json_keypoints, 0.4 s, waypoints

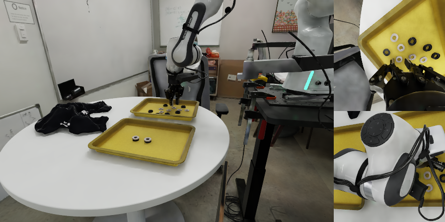R 574 -49 30, 0 0 -100, 56 83 1, 38. Camera 403 872 342, 21 -91 -36, -97 -22 -1
{"arm": {"points": [573.1, -49.1, 150.3, 557.4, -72.9, 30.1, 590.0, -24.5, 30.4]}}

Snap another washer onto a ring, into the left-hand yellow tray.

{"arm": {"points": [576.2, -46.3, 133.8, 558.5, -70.0, 14.0, 594.0, -23.9, 13.7]}}
